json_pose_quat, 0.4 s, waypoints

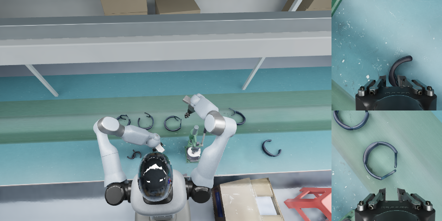R 567 -235 241, 18 13 -98, 78 -62 6, 25. L 358 1 42, 10 -12 -99, -60 78 -16, 26. Camera -99 -34 1360, 55 -2 -84, -4 -100 0
{"right": {"position": [0.567, -0.235, 0.241], "rotation": [0.017, -0.894, -0.434, -0.110], "gripper": 0.025}, "left": {"position": [0.358, 0.001, 0.042], "rotation": [0.031, -0.323, 0.943, -0.072], "gripper": 0.026}}

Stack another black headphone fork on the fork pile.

{"right": {"rotation": [0.017, -0.894, -0.435, -0.109], "gripper": 0.026}, "left": {"position": [0.351, 0.028, 0.070], "rotation": [0.033, -0.276, 0.959, -0.059]}}
